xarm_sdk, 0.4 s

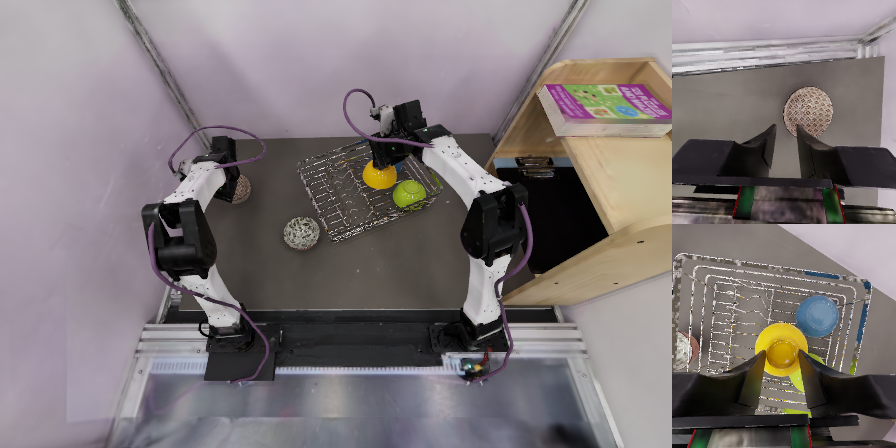R 498 -96 179, 58 40 -71, 54 -84 -3, 52. L 427 411 118, 28 61 -74, 96 -15 23, 31. Camera -111 19 854, 49 3 -87, 0 -100 -4
right.set_servo_cartesian([498.4, -95.6, 179.1, -177.2, -44.5, 30.5])
right.set_gripper_position(496)
left.set_servo_cartesian([426.7, 411.0, 117.7, 162.5, -38.9, 92.3])
left.set_gripper_position(297)

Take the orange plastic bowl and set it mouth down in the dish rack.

right.set_servo_cartesian([496.6, -99.9, 182.8, -180.1, -45.0, 32.6])
right.set_gripper_position(326)
left.set_servo_cartesian([424.7, 418.7, 116.8, 162.4, -40.4, 93.9])
left.set_gripper_position(295)
